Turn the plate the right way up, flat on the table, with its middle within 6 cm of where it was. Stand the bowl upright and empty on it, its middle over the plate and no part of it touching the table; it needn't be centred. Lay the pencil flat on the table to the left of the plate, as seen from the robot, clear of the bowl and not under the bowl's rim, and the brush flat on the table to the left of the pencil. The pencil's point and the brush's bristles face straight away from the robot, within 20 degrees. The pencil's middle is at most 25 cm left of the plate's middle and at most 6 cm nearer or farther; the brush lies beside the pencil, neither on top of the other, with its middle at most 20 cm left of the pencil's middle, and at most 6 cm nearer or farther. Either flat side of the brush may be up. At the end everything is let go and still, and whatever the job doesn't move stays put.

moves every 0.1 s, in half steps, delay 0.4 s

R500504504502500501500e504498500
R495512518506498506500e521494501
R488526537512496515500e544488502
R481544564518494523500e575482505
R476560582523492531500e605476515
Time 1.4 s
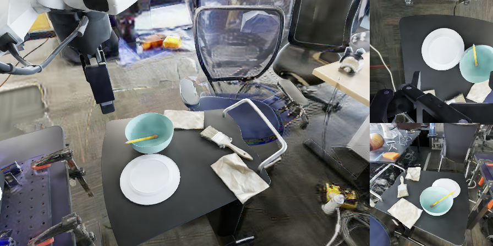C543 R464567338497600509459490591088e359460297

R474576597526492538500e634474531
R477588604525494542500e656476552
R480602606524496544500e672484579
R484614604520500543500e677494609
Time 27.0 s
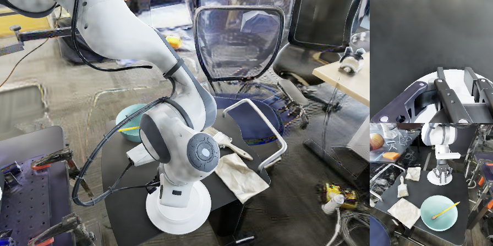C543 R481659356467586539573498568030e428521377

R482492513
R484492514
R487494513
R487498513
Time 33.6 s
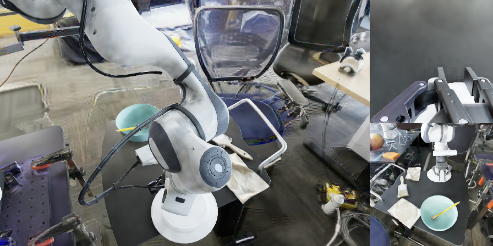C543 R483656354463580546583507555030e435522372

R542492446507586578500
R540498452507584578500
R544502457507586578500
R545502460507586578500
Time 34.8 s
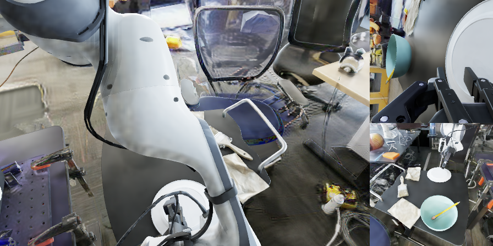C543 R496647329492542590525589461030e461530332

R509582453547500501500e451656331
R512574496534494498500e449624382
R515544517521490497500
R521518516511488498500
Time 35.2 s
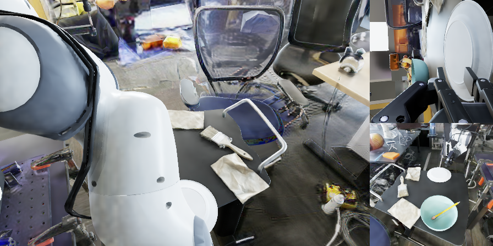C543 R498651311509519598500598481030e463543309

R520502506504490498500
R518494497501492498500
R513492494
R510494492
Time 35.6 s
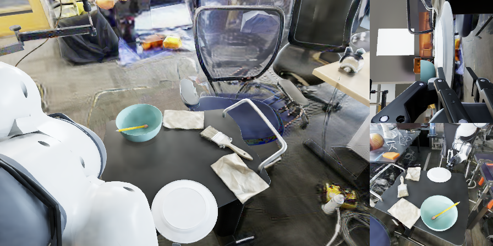C543 R497662308511501599499600499030e458560291

R509496494
R508498495
R504502498
R503504499
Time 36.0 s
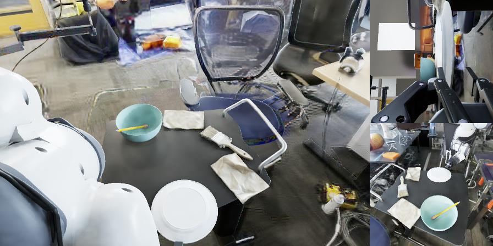C543 R498662309507501600499600499030e457562290

R502504504
R501504506
R500504504
hold
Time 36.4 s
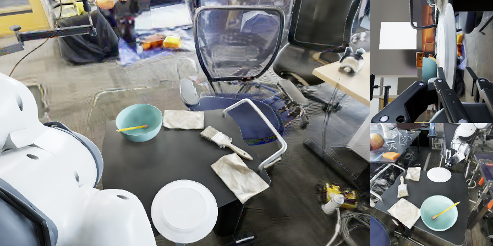C543 R499661308507500600500600500030e457562288

hold
hold
hold
R499500523
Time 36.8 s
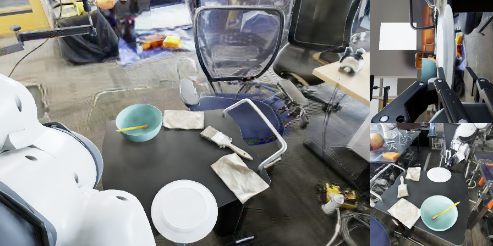C543 R499662308507500600500600500030e457563288

R501498546
R502498560
R504496569e519462529
R504492545e516462512
R503488518499506497500
R501484498500506496470
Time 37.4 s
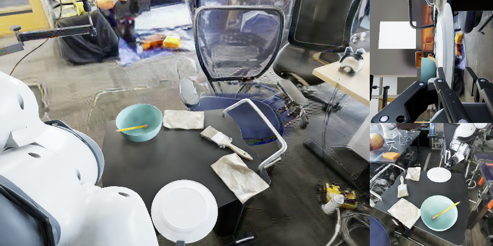C543 R499662311506500600499600500030e457562290

R499484490500506496470
R499486490500506496473
R497492493500506496482
R496502495498506496490
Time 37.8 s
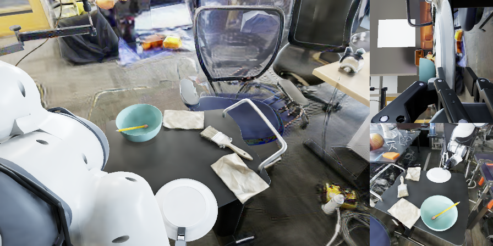C543 R499663319504501600498600500029e459560293

R495506497498504496490
R498506496497504498490
R499504497
R502504497
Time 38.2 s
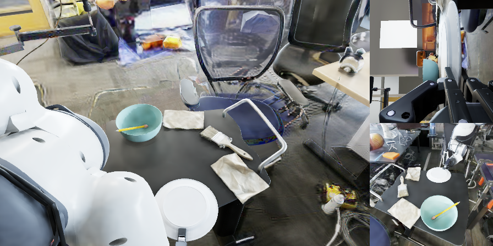C543 R500661318505499600498600501010e459559292

R504504498
R504504498
R501506498
R501506498
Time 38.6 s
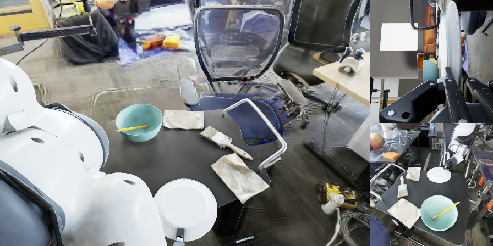C543 R499661318508499600499600501010e459558292

R500506500
R500506500
R500506500
R500506500
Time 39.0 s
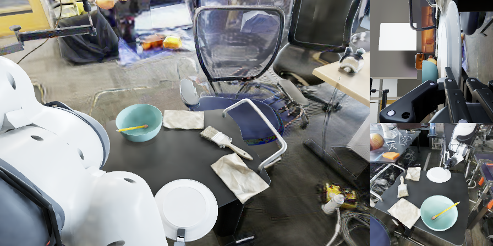C543 R499661318508500600500600500010e459557292

R500506500
R500506500
R499480502497500501490
R497454505496500500490
R487418527488498490490
R477386547480496483490
R463366576472490458491
R452356597465484435492
R448368597468478413493
R447384587471472401495
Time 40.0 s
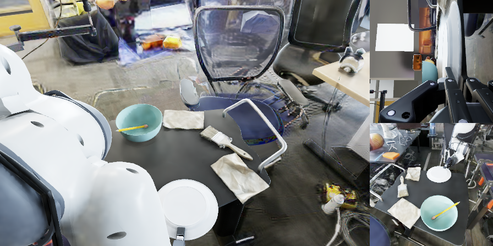C543 R499657318508503600502600497009e461550295

R454400568479468392495
R463408550486466389500
R473418535491464388496
R482424529494462387496
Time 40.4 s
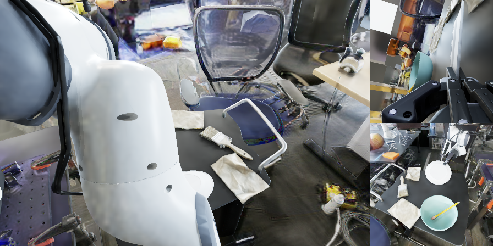C543 R495642329502519598536591482005e463527310

R487434525498460387496
R491440525501458387496
R493452522504456389496
R495460518507456388496
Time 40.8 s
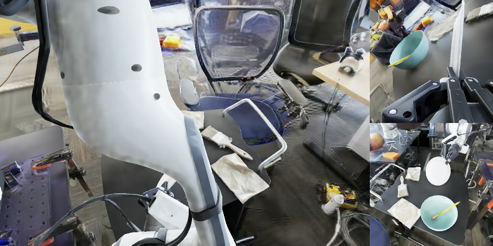C543 R488634336496531595583554486005e459510322

R497474512511452390496
R501484506513450390496
R503496502517448392496
R507508500518446393496
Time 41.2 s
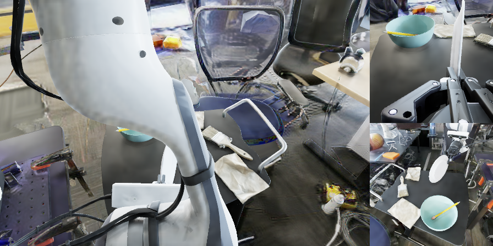C543 R486630339494538592600498507005e455502326

R507526500518442393496
R509542501519440396496
R507564504519442403496
R506582509518444409496
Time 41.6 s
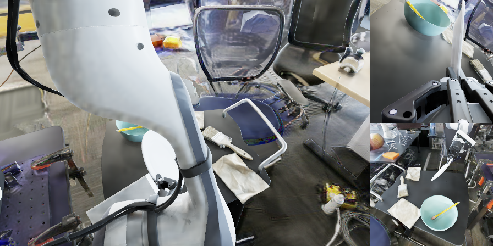C543 R483631338491540591578446531005e454501327

R507586512516456430496
R507582512514466448496
R514566511515478469496e525584502
R521552511515490481496e520576498
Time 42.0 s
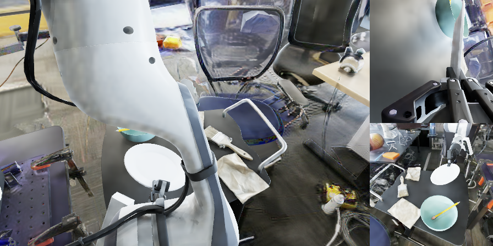C543 R482638338486543589527415546005e456506327

R527538510514498490496
R527528513513500494496
R527512513513502499495
R527506513512504500495
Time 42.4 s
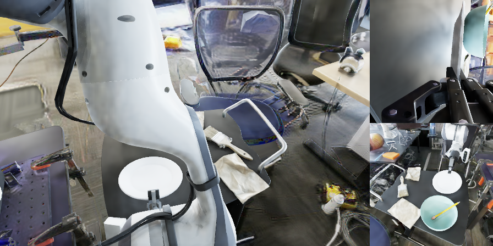C543 R479651338480546586495411546005e459515328

R525504513512504500495
R525502513512504500495
R523502512512504500495
R523502512512506500495
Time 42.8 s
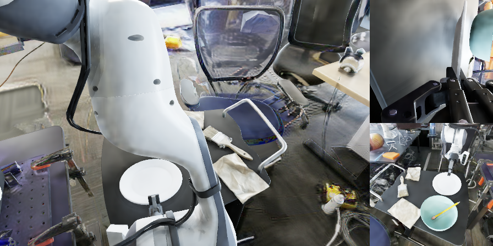C543 R479655338480546586491411545005e461520328

R520502510511504502495
R515500507509504501495
R508498505
R505494503
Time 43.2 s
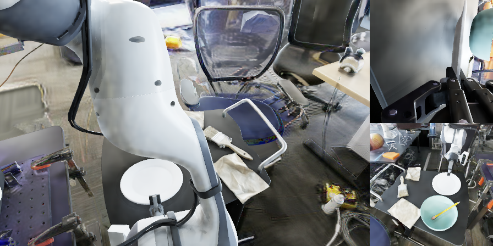C543 R480655338480545587490411544005e461521328

R503492502
R501492503
R501492503
R499492502
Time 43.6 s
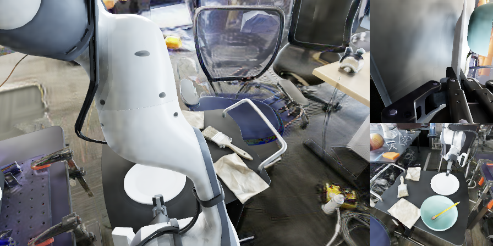C543 R482656339481542589491409541005e462524327

R499492502
R499492502
R499492502
R499492502
R499492502
R497494501
R497496501
R496498500
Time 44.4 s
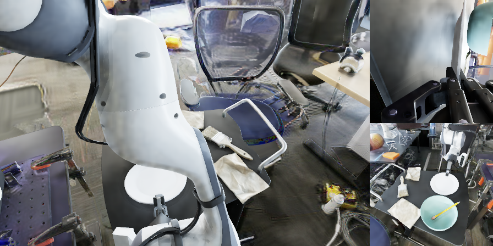C543 R483656339481541589491409540005e462524327

R496498500
hold
hold
hold
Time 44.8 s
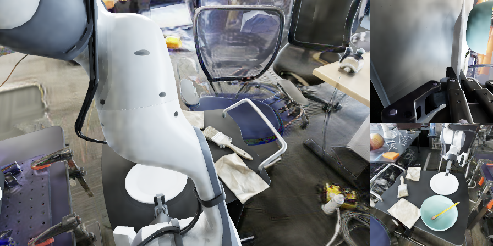C543 R483655339482541589492409540005e462524327

R498502499498498499514
R498502499497498501513
R498502499497498501512
hold
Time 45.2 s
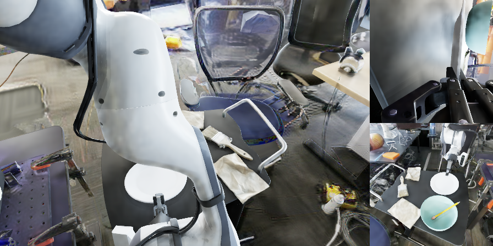C543 R482655339482541589492409540005e462523327

R498504496
R498504496
R498504496
hold
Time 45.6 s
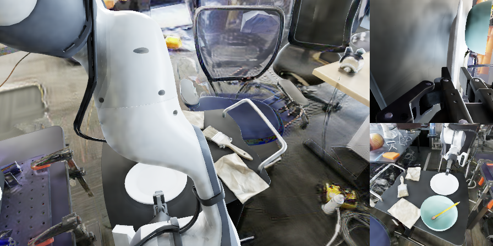C543 R483655340482541589492409540018e461523327

hold
hold
hold
R502506497492500497500
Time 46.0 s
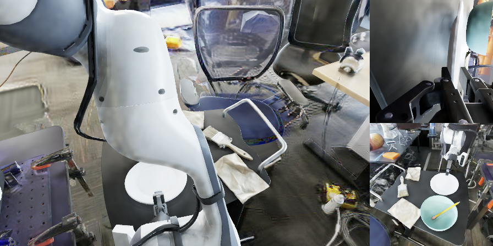C543 R482655340482542589492409541018e461523327

R502512494482500495500
R505512482482498495500
R508506472483498496500
R514500459490498496500
R516498446
R513484449497496498500
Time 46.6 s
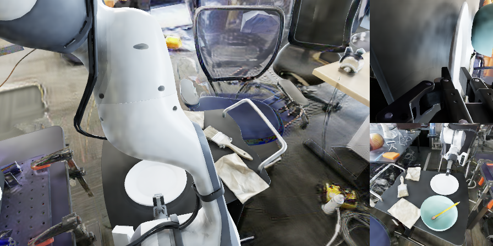C543 R482657338481547586491412546018e461522328

R514472456498494499500
R508432498489492495523
R502396537481490493523
R489372583463490488520
